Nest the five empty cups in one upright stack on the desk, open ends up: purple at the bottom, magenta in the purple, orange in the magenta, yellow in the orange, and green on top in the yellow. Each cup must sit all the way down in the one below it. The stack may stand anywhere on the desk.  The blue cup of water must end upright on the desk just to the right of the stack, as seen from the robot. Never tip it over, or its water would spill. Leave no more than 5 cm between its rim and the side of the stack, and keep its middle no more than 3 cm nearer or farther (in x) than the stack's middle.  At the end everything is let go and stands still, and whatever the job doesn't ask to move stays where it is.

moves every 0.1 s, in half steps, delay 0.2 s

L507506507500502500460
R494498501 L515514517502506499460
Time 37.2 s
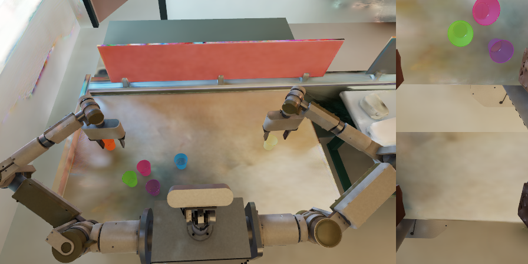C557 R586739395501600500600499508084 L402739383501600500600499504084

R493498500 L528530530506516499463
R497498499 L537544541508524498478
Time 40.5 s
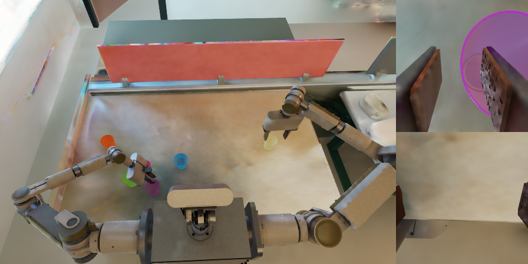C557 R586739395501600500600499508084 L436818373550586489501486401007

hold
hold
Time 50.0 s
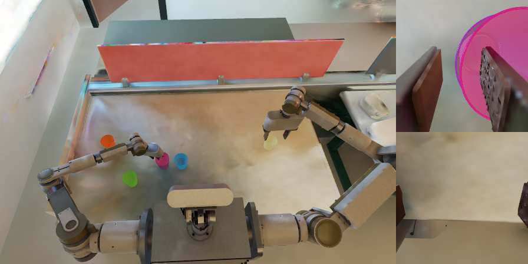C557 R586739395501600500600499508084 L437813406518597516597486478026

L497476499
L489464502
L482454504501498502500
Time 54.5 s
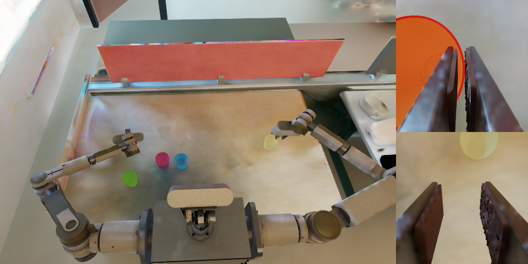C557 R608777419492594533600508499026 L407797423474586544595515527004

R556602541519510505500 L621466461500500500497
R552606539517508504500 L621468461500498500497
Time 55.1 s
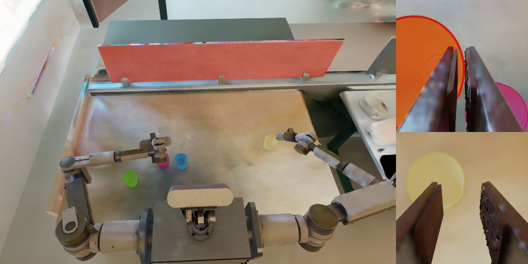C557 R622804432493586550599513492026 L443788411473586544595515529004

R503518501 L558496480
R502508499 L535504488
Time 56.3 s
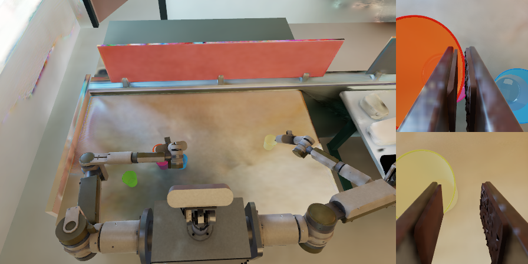C557 R620809433493586551599513492026 L454792407473585545595514529004

R494536520 L501560497
R497526514 L501540497
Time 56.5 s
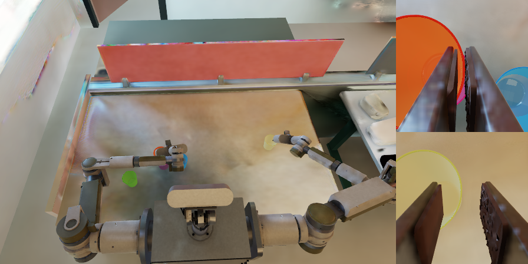C557 R619813436493586551599513492026 L454800407473586544595514529004

R496518509 L501526497
R498510504498502501473 L500514500499500498523
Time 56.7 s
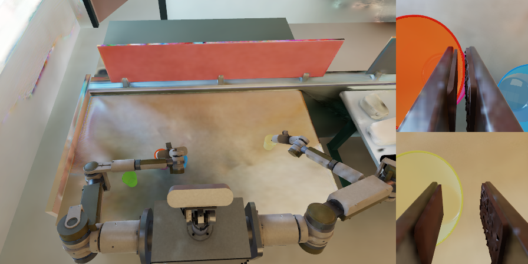C557 R619816438493586551599513492026 L454805407473586544594514529004

R498504501498502501473 L500506500499500498523
R499500503500500500494 L498502501500500500509
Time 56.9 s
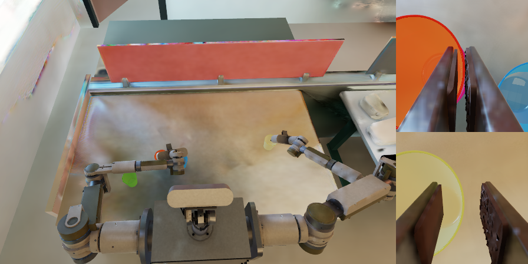C557 R619817438493586551599513492005 L455806407474586544595514529017

hold
hold
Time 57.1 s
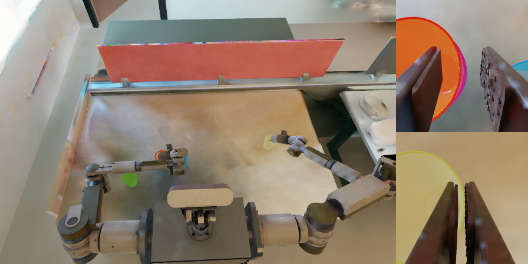C557 R618817438493586550599513492004 L455806407474586544595514529027

hold
R500490500 L502488496
R499482498 L503476493
R472476493502498499496 L496468498500502500500
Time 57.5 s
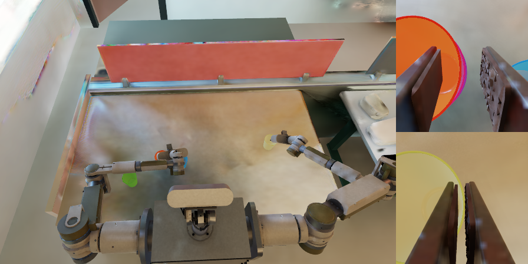C557 R618816438493586550599513491004 L455805406474586543595514529027

R447476490 L488466503502506499500
R414472487500494500496 L461470517502518496500
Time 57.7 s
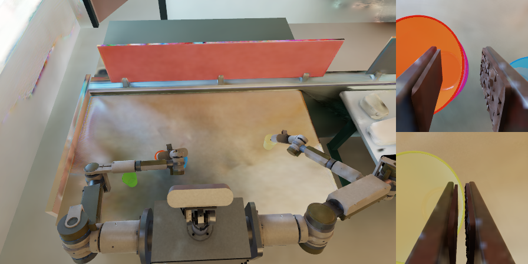C557 R617815437493586550599513492004 L455803405474586544595514528027

R395468482500490500496 L437476527502526496500
R378466481501486502496 L410482529501536494500
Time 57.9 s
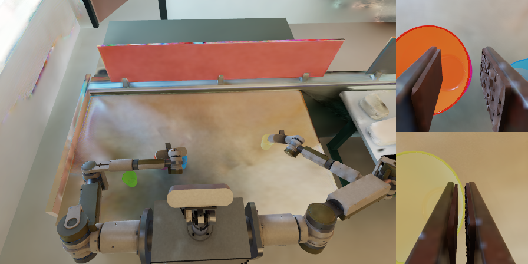C557 R609812436493586550599512493004 L453800407479586546597512521027

R374466479501486502496 L405488525500548493500
R373468480500484500496 L396492515499550491500
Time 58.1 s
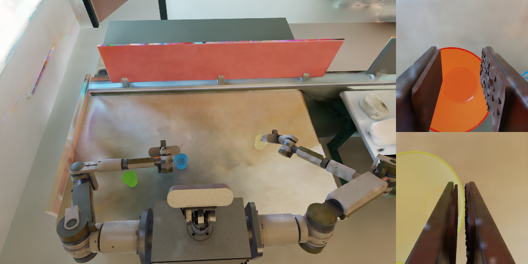C557 R596809434490586550599513498004 L445798410488587549599510507027

R375470480500482500496 L396496507499552491500
R371468481501482502496 L398498495499554491500
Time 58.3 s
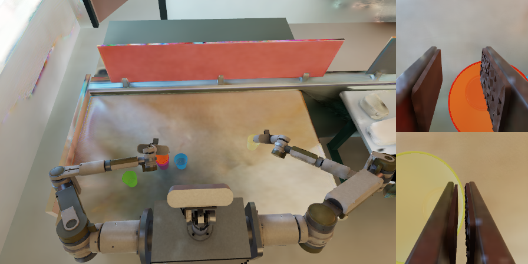C557 R583805431488586549599513503004 L436797412502587549599506486027

R371468481501482502496 L402500485496556490500
R371470481500480500496 L405502476495556491500
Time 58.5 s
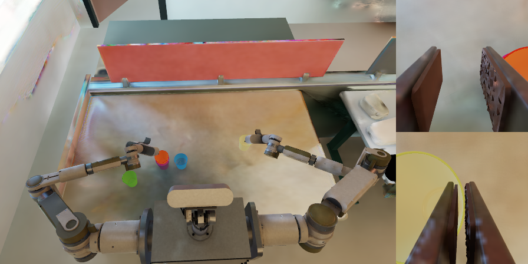C557 R570802430484586548599513509004 L427797411516587547593502463027

R373472480500478500496 L413504469495554491500
R370470479501478502496 L419508456492554491500
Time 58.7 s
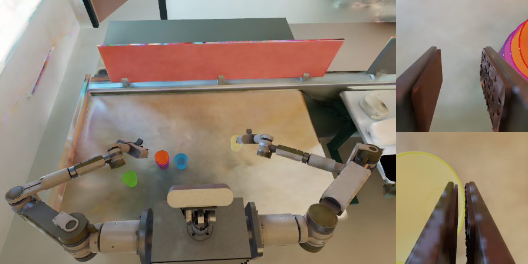C557 R553798427480586547597513518004 L416798407533587537578498438027

R373470480501480502496 L422510449490554492500
R373472480500480500496 L431514441491550494500
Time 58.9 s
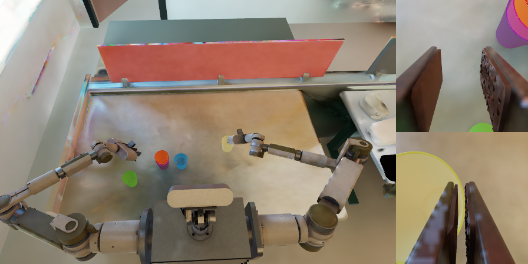C557 R543796425477586545596514524004 L410798403540587529566494425027

R370472479500478500496 L439518434491546494500
R370470479500478500496 L453526435492536495500
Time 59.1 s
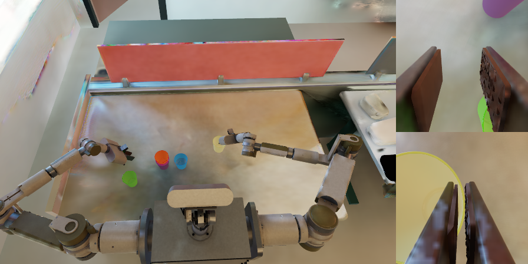C557 R530793423474586544594514530004 L402800396547587517549491414027

R369472477500480500496 L464532442496526498500
R371472478501482502496 L481530465497514499500
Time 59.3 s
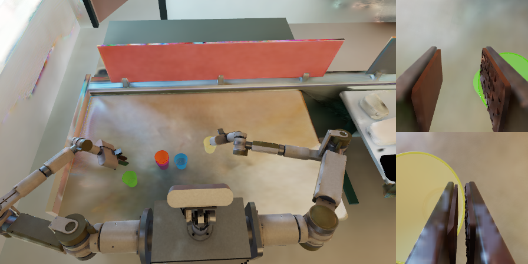C557 R516790421470586541592514538004 L397802390550586508536488407027

R369472477501482502496 L491526485497506499500
R368474476502482499496 L496514493
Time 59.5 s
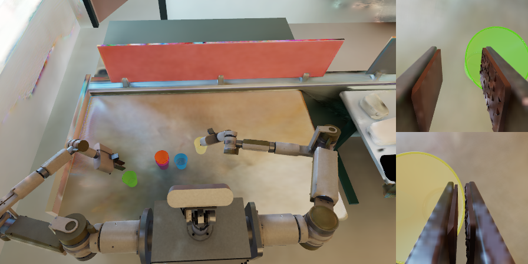C557 R503788419467586539589514544004 L394805385551586504530487406027

R367474474502482499496 L499504498
R368474473500486500496
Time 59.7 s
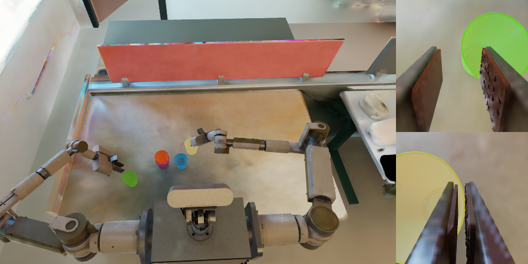C557 R489785417465586537586513549004 L393807385551586503529486405027

R371476474500488500496
R388482475501490502496
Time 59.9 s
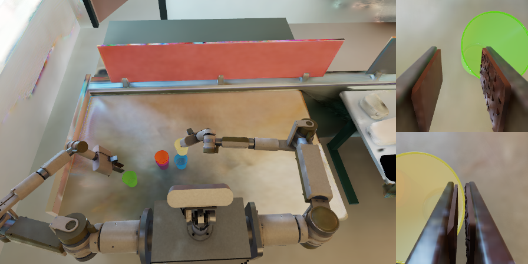C557 R476783415464586535583513554004 L393807385551586503529486405027

R404486477501494502496
R437496485
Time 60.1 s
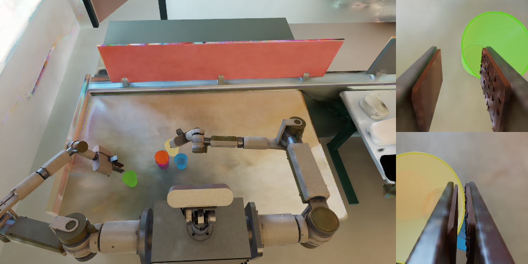C557 R463781412462586534581513557004 L393807385551586503529486405027

R459502490500496500496
R482502497
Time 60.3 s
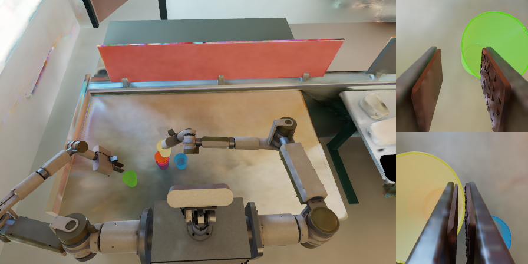C557 R456780410461586534581514558004 L393807385551586503529486405027

R494500499
hold
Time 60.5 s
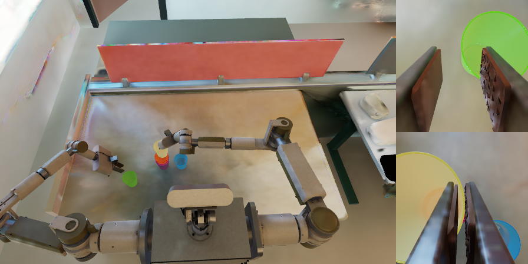C557 R454780411461586534580513558004 L393807385551586503529486405027

hold
R498512497 L509512499
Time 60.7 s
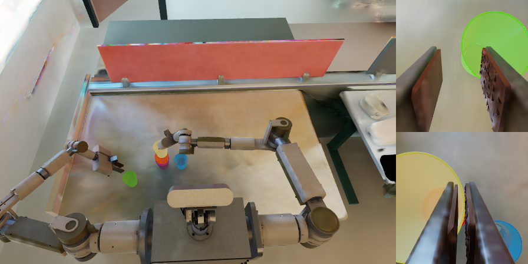C557 R454780410461586534580513558004 L394807385551586503529486405027

R496524493 L519524500
R497552495 L528540499
R499576498 L533550501
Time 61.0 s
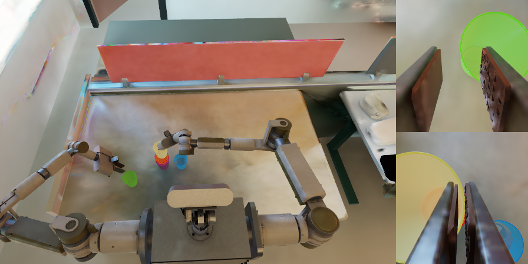C557 R453782410461586534580513559004 L395809385551586503529486405027

R500572496 L525538499
R500564496 L515524498
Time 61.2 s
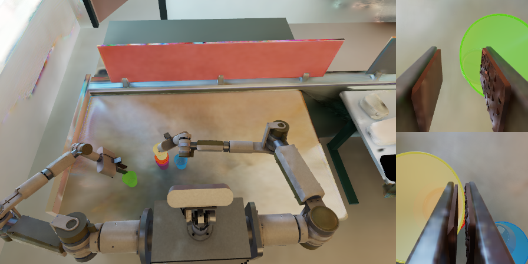C557 R453790410461586534580513559004 L399815385551586503529486405027

R501544497 L506512499500498500474
R501526497 L503504501500498500474
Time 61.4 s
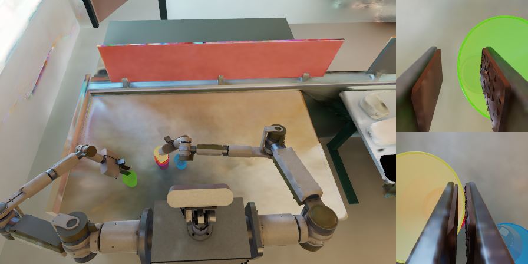C557 R453797410461586534580513559004 L400817385552586503529486405027

R500514500499502498522 L500502500500500500494
R500506500499500498522
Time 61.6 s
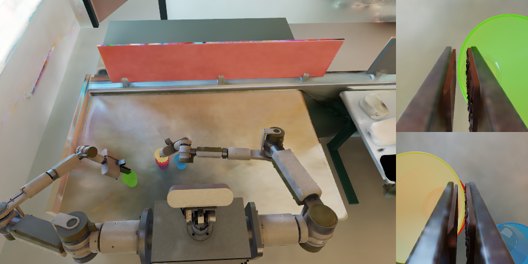C557 R453800409461586533580513558010 L401818385551586504530486405004

R499502498500500500509
hold
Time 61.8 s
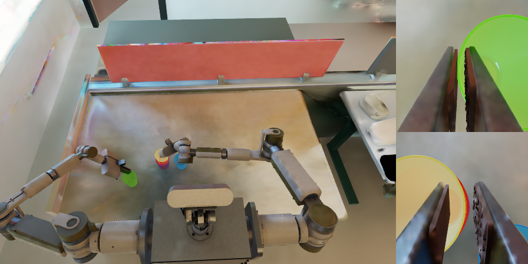C557 R453800410462586534580513558025 L401818385551586504530486405004

hold
hold
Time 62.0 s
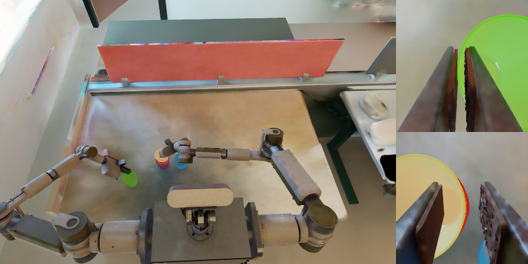C557 R453800409462586534580513558025 L401818385551586504530486405004

hold
R502490499 L500488500
R503482498 L500474500
R514470501 L500446500
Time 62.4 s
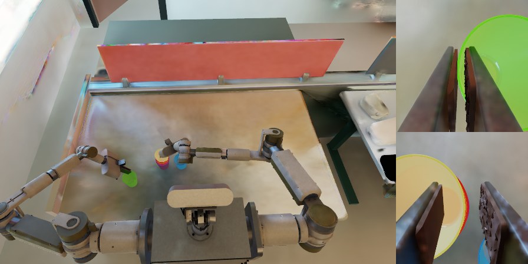C557 R453800409462586533580513558025 L401818384552586503529486405004

R525462503 L499418503
R549454515503502498540 L509394511503496501497
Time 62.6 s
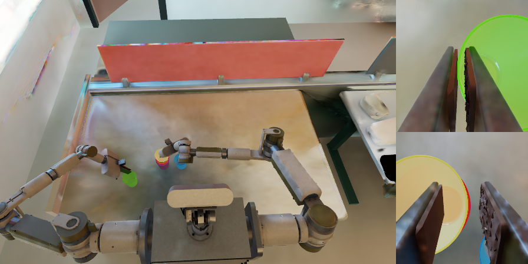C557 R454797409462586533580513558025 L401812384551586503529486405004

R566452520502504496540 L519380516503490501497
R567458522502504496537 L542386530502486499497
